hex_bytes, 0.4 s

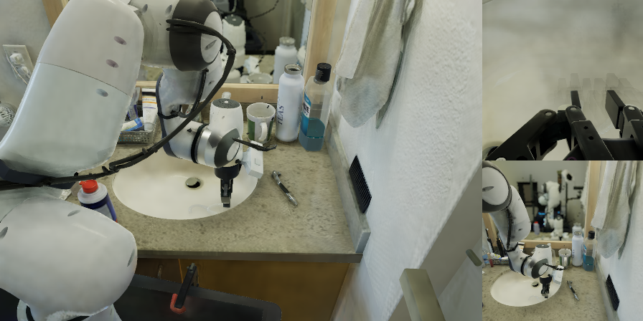R -32 808 777, 0 100 -1, -4 -1 -100, 32. Camera 714, 1 64 77, 100 -1 0

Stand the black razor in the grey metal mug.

8098076497D086A8F98B0
